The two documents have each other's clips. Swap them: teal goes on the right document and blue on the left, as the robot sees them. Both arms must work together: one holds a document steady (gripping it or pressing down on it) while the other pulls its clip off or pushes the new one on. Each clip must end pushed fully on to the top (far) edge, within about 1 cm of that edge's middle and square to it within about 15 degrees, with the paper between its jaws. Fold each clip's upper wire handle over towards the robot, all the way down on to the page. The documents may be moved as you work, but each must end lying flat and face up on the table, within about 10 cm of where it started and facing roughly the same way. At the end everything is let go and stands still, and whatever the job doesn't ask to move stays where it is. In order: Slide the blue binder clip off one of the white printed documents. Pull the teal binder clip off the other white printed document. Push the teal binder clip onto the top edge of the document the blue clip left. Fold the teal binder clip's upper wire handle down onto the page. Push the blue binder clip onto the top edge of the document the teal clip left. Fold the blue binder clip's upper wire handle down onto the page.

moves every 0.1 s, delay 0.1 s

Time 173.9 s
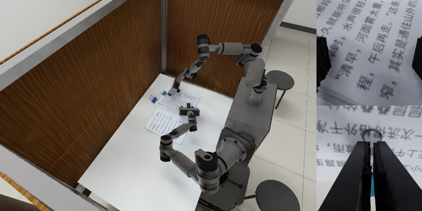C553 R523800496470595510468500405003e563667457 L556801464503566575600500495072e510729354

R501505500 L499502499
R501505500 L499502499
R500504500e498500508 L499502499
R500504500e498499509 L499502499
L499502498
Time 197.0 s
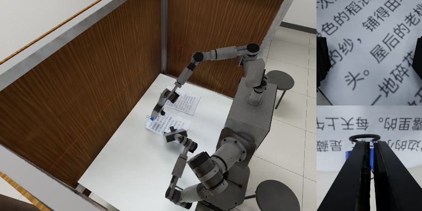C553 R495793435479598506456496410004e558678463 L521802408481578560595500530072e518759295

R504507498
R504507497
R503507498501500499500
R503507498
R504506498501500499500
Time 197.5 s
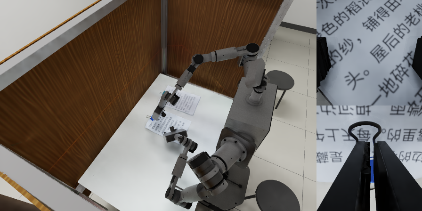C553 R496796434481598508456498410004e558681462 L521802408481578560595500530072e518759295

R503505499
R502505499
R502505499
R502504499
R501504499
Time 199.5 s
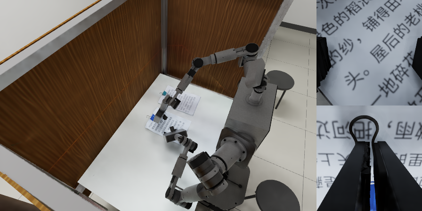C553 R499803433481598508456499410004e559685460 L521802408481578560595500530072e518759295

hold
hold
hold
R505482503501500500536 L498489499
R509463506501499500536 L497477498
R511454512500499501512 L492471496
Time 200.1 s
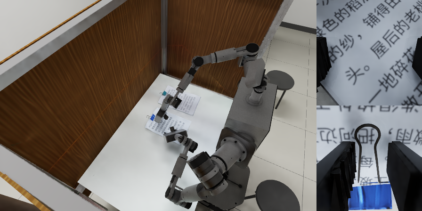C553 R501796433482598509456500410040e559678462 L521799407482579558595499531072e517759296

R515454515 L488470494
R516454517 L486471492
R516454516 L486471492
R509473509 L491484496e500500501
R501491503 L497495500e506503501
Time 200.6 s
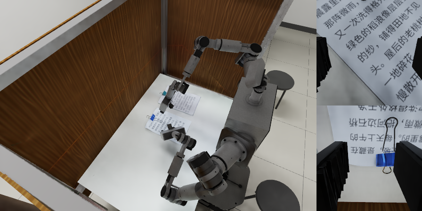C553 R508775441480598508456499410040e562656470 L515784404481578559595500530072e512757297

hold
hold
hold
hold
hold
hold
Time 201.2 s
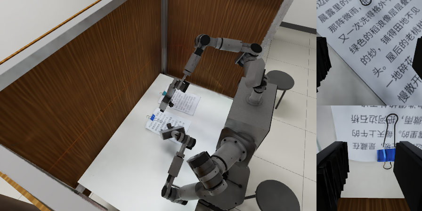C553 R509775441480598508456499410040e563654470 L515785403482579559595500530072e513757297

hold
hold
hold
hold
hold
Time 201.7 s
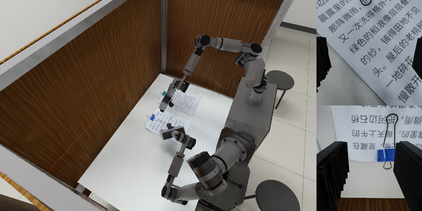C553 R509775441480598508456499410040e563654470 L515785403482579559595500530072e513757297

hold
hold
hold
hold
hold
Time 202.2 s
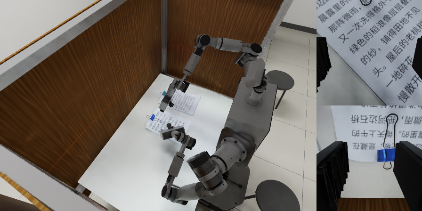C553 R509775441480598508456499410040e563654470 L515785403482579559595500530072e513757297

done
